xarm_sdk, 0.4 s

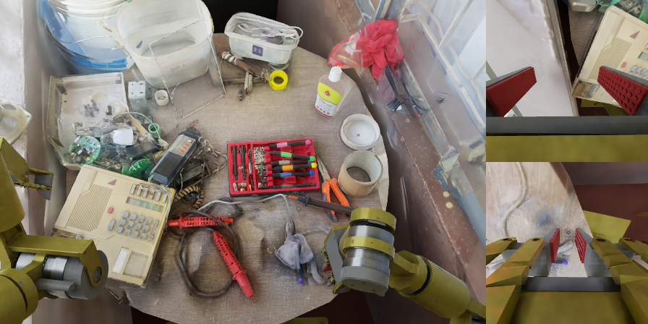R 274 -174 26, 0 0 -100, -98 -18 0, 24. L 415 440 164, 1 1 -100, 2 -100 -1, 83. Camera 70 18 981, 45 -1 -89, -2 -100 0
right.set_servo_cartesian([273.6, -173.6, 26.1, -180.0, -0.1, -79.6])
right.set_gripper_position(248)
left.set_servo_cartesian([414.6, 439.7, 164.3, -179.3, -0.8, 0.9])
left.set_gripper_position(850)

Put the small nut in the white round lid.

right.set_servo_cartesian([271.8, -175.3, 24.4, -180.2, 0.1, -79.7])
right.set_gripper_position(210)
left.set_servo_cartesian([414.7, 439.7, 164.4, -179.3, -0.7, 0.9])
